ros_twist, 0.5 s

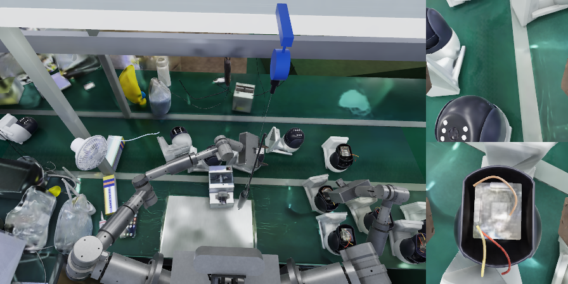R 404 -519 228, 39 13 -91, 43 -90 6, 78. L 545 -195 288, 17 -74 -65, -96 3 -29, 78. Camera -103 36 1376, 55 2 -83, 4 -100 1

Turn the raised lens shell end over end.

right_twist: {linear: {x: 0.048, y: 0.021, z: -0.081}, angular: {x: -0.09, y: 0.21, z: -0.05}}
right_gripper: {position: 0.078}
left_twist: {linear: {x: 0.000, y: 0.000, z: 0.000}, angular: {x: 0.00, y: 0.00, z: 0.00}}
left_gripper: {position: 0.078}
